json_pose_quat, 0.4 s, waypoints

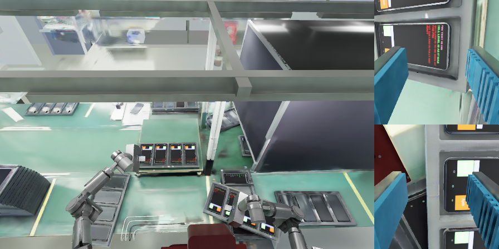R 305 -194 133, 12 12 -99, 91 -40 6, 42. L 612 306 213, 48 -19 -86, -88 -1 -48, 42. Camera -55 68 1220, 69 -4 -72, -3 -100 2
{"right": {"position": [0.305, -0.194, 0.133], "rotation": [0.020, -0.833, -0.546, -0.084], "gripper": 0.042}, "left": {"position": [0.612, 0.306, 0.213], "rotation": [0.111, -0.667, 0.696, -0.241], "gripper": 0.042}}

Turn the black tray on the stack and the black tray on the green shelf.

{"right": {"position": [0.303, -0.194, 0.097], "rotation": [0.020, -0.834, -0.546, -0.084], "gripper": 0.038}, "left": {"position": [0.617, 0.325, 0.146], "rotation": [0.109, -0.695, 0.700, -0.123], "gripper": 0.039}}
